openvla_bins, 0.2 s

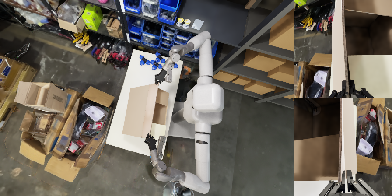R 74 -112 1144, -46 70 55, -87 -23 -43, 3. L 15 264 1058, -21 -61 76, 87 23 43, 3. Camera 1588, 0 -23 -97

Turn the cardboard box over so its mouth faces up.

128 128 126 128 127 127 0 128 128 128 128 128 128 0
